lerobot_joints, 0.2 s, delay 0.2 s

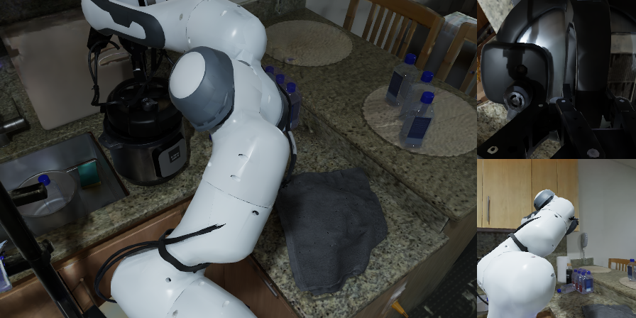R joints 7 45 74 -82 -44 97 120, 373 573 480, 0 1 -100, 64 77 1, 30. Camera -139 -229 1093, 53 47 -70, 66 -75 0
{"j1.pos": 6.9, "j2.pos": 45.4, "j3.pos": 73.9, "j4.pos": -81.9, "j5.pos": -43.8, "j6.pos": 97.2, "j7.pos": 120.4, "grip.pos": 34}

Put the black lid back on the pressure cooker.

{"j1.pos": 12.8, "j2.pos": 46.0, "j3.pos": 70.7, "j4.pos": -77.1, "j5.pos": -43.5, "j6.pos": 95.6, "j7.pos": 126.4, "grip.pos": 0}
